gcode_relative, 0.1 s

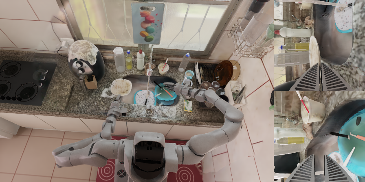R 620 -156 222, 49 71 -49, -28 -41 -87, 25. L 487 230 221, 92 -7 -38, -38 3 -93, 3. Camera -115 49 1420, 48 3 -88, 7 -100 1

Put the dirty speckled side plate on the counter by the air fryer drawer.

T1 G91 G1 X0.0 Y0.0 Z0.0 A0.0 B0.0 C0.0 S26.3
T2 G91 G1 X-6.7 Y13.2 Z2.5 A0.0 B-0.2 C-0.6 S0.0
